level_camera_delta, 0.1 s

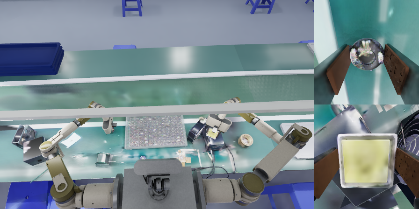R 399 1234 551, -10 98 -19, -88 0 48, 71. L -366 1332 626, 0 100 0, 3 0 -100, 43. Camera 1372, 0 84 54, 100 0 0

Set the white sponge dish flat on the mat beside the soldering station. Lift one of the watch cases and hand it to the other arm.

R500497500500500500496 L500492500500499500496
